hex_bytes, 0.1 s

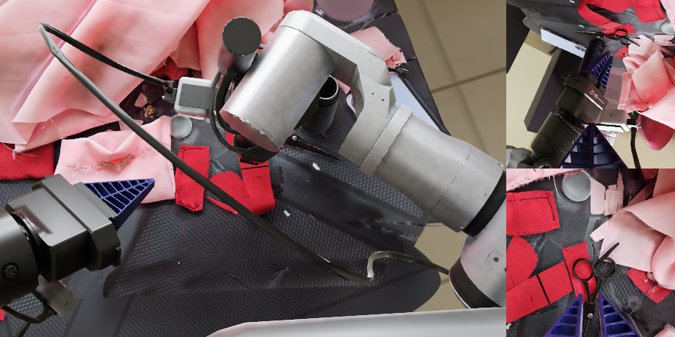R 3 863 275, -16 97 16, 17 -13 98, 17. L -116 716 155, 68 57 46, -71 35 62, 0. Camera 932, 0 97 24, 100 0 0

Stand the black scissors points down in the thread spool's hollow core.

7F381D8227FE7D77F3D64800800800800800800FFF
